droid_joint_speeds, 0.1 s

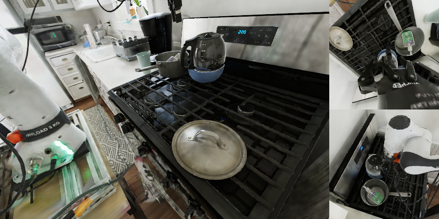R joints -8 -6 6 -120 -5 120 31, 551 -35 336, 10 -8 -99, 50 86 -2, 61. Camera 137 -496 386, 42 66 -62, 78 -61 -12

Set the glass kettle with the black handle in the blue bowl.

done
